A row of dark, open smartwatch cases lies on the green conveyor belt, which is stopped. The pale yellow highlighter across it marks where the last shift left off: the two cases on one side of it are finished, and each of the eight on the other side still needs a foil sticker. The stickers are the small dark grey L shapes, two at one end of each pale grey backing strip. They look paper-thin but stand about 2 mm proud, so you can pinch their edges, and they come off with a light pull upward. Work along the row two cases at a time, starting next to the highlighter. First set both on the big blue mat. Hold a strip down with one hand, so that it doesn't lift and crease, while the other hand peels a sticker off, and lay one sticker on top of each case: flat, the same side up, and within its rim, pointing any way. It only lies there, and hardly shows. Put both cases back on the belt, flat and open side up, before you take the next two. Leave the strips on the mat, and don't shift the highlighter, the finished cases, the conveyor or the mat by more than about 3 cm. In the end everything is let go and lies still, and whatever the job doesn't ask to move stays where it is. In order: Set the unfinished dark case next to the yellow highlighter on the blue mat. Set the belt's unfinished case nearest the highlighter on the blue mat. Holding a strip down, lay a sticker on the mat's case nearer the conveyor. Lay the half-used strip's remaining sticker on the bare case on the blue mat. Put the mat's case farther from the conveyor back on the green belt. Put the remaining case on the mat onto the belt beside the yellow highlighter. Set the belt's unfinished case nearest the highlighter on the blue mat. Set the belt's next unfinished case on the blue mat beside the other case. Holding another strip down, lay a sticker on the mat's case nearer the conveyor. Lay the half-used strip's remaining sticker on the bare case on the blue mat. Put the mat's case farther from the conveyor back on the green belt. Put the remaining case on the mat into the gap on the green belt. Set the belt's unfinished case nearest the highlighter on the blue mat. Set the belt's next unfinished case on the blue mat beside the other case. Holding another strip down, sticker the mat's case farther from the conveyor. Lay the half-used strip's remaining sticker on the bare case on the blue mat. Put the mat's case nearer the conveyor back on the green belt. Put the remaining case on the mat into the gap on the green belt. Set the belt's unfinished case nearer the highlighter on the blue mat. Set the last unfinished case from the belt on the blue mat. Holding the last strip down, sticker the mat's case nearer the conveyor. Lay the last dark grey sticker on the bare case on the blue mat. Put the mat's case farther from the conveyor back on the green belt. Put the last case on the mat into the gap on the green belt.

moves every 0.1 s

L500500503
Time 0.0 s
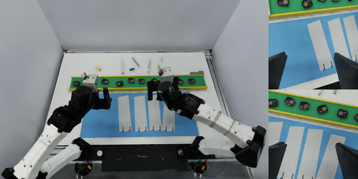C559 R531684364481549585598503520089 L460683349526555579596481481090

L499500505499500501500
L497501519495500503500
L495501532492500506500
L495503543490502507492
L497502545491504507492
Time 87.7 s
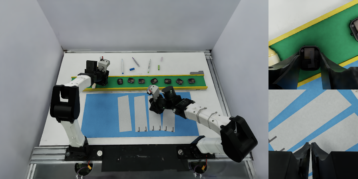C559 R523724354433566534555513582000 L450732408529575560591497459036

L501496510505502500500
L501499508504502500500
L501503505503502500500
L501504503
L500504502
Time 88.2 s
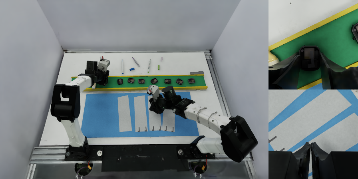C559 R523724354433566534555513582000 L450733410529573562591498459036

L500504502
L500504502
L500503501
L500504500
L500504500
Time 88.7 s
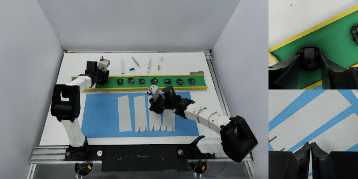C559 R523724354433566534555513582000 L450733410530572563591499459036

L500504500
L500503500
L500503499
L500503499
L500503499
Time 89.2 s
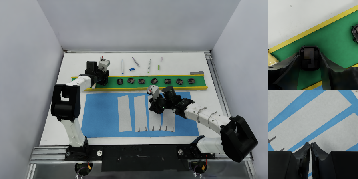C559 R523724354433566534555513582000 L450733410530572563590499457036

L500503499
L500503499
L500503499
L500503499
L500503499499500500519
L500503499499500500519
L499503499499499500516
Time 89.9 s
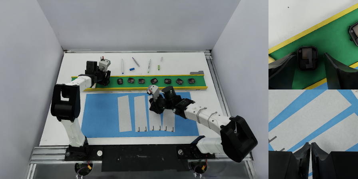C559 R523724354433566534555513582000 L451733410533571562590498456052

L497503499
L496504499
L496504499
L496504499
L496500499
L496497499
L496484499
L496471499
L501463499499497502500
L506455500499497503500
L521456503499496503500
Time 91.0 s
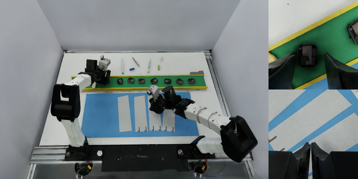C559 R523724354433566534555513582000 L451731410531575559590497456053

L535460503498494504500
L535466501498494503500
L537476499496492503507
L533486498494490503507
L533488499493488504505
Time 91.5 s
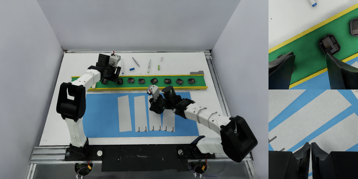C559 R523724354433566534555513582000 L467726411528578556590499457060

L538486499493488504500
L543482498493489504500
L541481499494489503500
L538482498494488504500
L532484496493488504500
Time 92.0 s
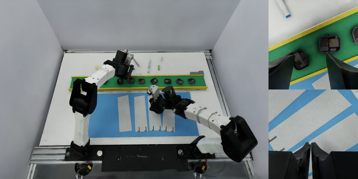C559 R523724354433566534555513582000 L484727412523583551592498461060

L527484495494489504500
L517484494496490503500
L511487493497491503500
L507488495498492503500
L509488498499493502500
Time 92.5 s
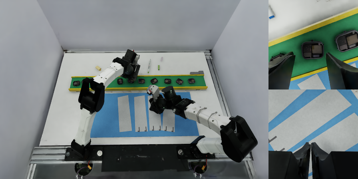C559 R523724354433566534555513582000 L493729411518587545594498466060

L507487498500494502500
L504487498501494501500
L502486498502495501500
L500485501503495501500
L500488501503496501500
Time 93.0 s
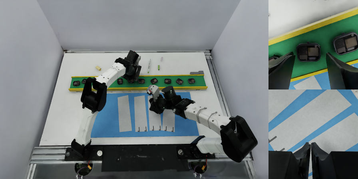C559 R523724354433566534555513582000 L495731411516589543595498468060

L500489501503496501500
L500489501503496501500
L500490501504496501500
L500489501504496501500
L500489500504496501500
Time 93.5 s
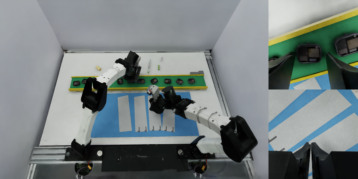C559 R523724354433566534555513582000 L495733411515589543595499469060

L501486501504496500500
L501485501504496500500
L501484501504496500500
L501483501504496500500
L501483501503497500500
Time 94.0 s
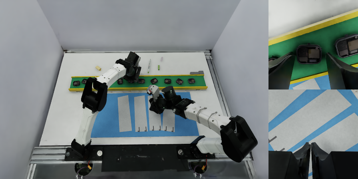C559 R523724354433566534555513582000 L495734411514589544596499470060

L501484501503498500500
L500484501
L500485501
L500485501
L500486501
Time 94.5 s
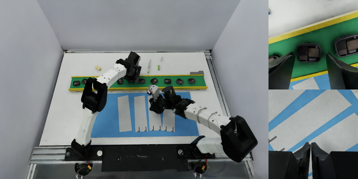C559 R523724354433566534555513582000 L495732411513588545596500472060

L501490501
L501495501
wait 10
L500505501
L499509501
L499514501
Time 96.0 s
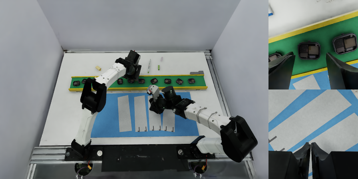C559 R523724354433566534555513582000 L495729411513588546596500472060

L499520502
L499523501
L498527499
L498524498
L498521498
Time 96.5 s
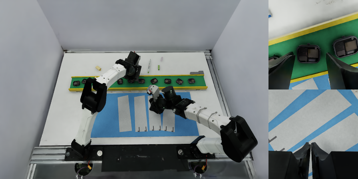C559 R523724354433566534555513582000 L495731411514587548596500472060

L498518499498501501494
L497518498498501501494
L497519497498501501489
L498518497498501501489
L499513498498501501489
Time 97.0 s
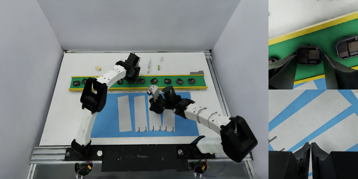C559 R523724354433566534555513582000 L495734411514587547596500472046

L500507501499501500489
L500506500499501501489
L499506500499500501494
L499506500499500501494
L499499500499500501494
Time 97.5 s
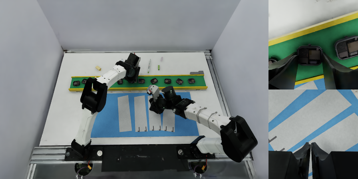C559 R523724354433566534555513582000 L495734411514587547596500471044

L499492500499500500504
L499471499
L499449499
L493435491500504500500
L486429482500507500500
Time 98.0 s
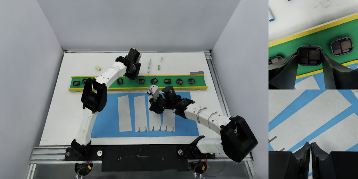C559 R523724354433566534555513582000 L496727413515587547595500470044

L475447465498512501500
L468455457499515500500
L468461458501516499500
L471467461503517498500
L476473467505519496500
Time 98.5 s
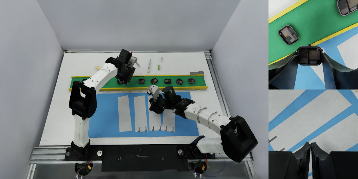C559 R523724354433566534555513582000 L486719399518590539590501456044

L478480467505519496500
L478483467505520496500
L479482468506520495500
L480483468506520495500
L480488468506520495500
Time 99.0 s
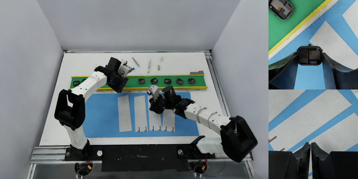C559 R523724354433566534555513582000 L474721383528590532577499436044

L480493468505520495500
L480498467505520495500
L488495477504516495500
L491500480505514495500
L492507482505514495500
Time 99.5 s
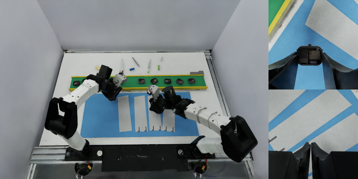C559 R523724354433566534555513582000 L467726373535590527564498423044

L489515478504513496500
L492517483504510496500
L499514493505508495500
L504510500506506495500
L504506502506504495500
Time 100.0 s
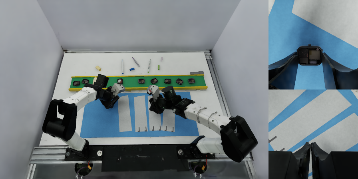C559 R523724354433566534555513582000 L463736367538590523556498417044

L504506503504502496500
L503507501502501496500
L503506500501501496500
L503506499501501496500
L503505498501500497500
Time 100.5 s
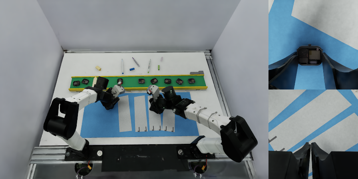C559 R523724354433566534555513582000 L463741368539588525555500416044

L503504499501500497500
L503503498
L503502498
L502501497
L502501498
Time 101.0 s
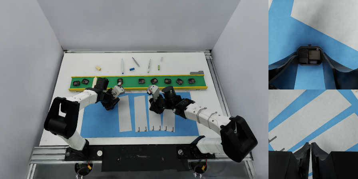C559 R523724354433566534555513582000 L463742368539588526555500416044

L502501498
L503501497
L503501497
L502501497
L502500498
L503501497
L502501497
L502500497
L502500497
L503500498
L503501497
L502501497500500498519
L502501497500500498519
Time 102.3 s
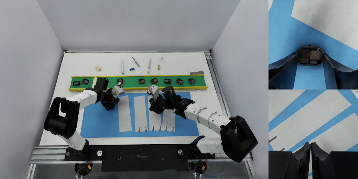C559 R523724354433566534555513582000 L463742369540588527555501417054

L503500497499500498516
L504501492497501497500
L504501492497501498500
L504501492497501498500
L504501492497501498500
L504497492497501498500
L504493492497501498500
L504478493497501498500
L505462493497501498500
L511446498498503496500
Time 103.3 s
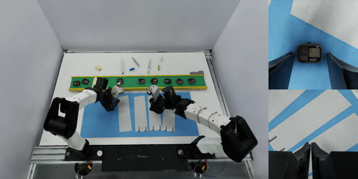C559 R523724354433566534555513582000 L463740367540588524554498416062

L516432510502504495500
L525439519505506493500
L531455520504509493500
L533470518503510493500
L535481521502512492500
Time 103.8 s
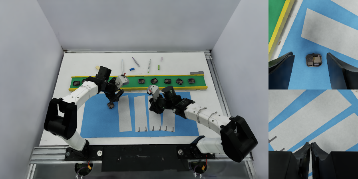C559 R523724354433566534555513582000 L473725375549583525547499412062

L536486525502512492500
L538486528504513491500
L529484523505510492500
L530482524506510491496
L533480528507511490500
